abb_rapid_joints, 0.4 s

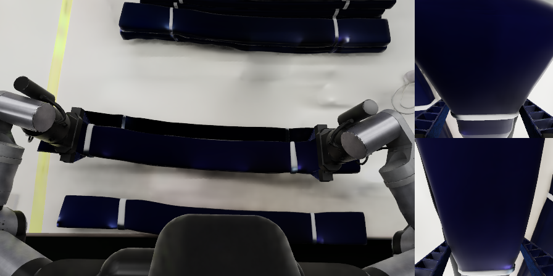R joints -22 -66 12 -109 -74 93 29, 312 -327 129, 0 6 -100, -100 -2 0, 96. L joints -28 63 -11 -91 71 97 -11, 359 377 128, 0 -5 -100, 100 -10 0, 95. Camera 159 -9 1003, 24 0 -97, 1 -100 0
T_ROB_R: MoveAbsJ [-22.3,-66.2,12.4,-108.9,-73.8,93.2,28.9], vmax, fine, tool0;
T_ROB_R: g_MoveTo 95.6;
T_ROB_L: MoveAbsJ [-28.5,63.3,-11.3,-91.2,70.5,96.7,-11.4], vmax, fine, tool0;
T_ROB_L: g_MoveTo 95.5;

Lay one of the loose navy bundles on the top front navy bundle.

T_ROB_R: MoveAbsJ [-32.5,-65.3,18.7,-94.0,-72.6,92.7,21.1], vmax, fine, tool0;
T_ROB_R: g_MoveTo 54.2;
T_ROB_L: MoveAbsJ [-41.6,59.8,-22.5,-81.6,68.6,95.1,-12.5], vmax, fine, tool0;
T_ROB_L: g_MoveTo 54.6;
